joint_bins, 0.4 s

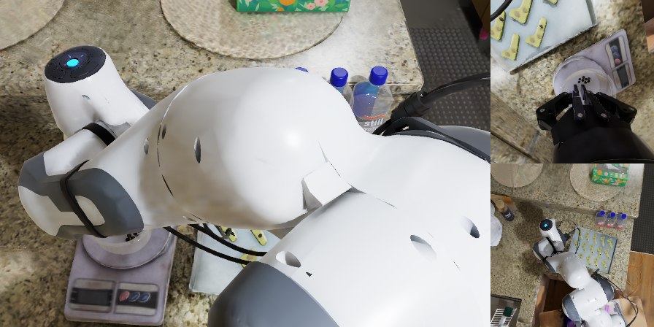R joints 14 19 3 -116 -4 135 -15, 575 172 55, 2 -4 -100, -58 81 -4, 13. Camera 90 180 812, 55 -24 -80, -37 -93 2

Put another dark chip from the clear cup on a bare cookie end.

130 128 126 128 128 127 128 37
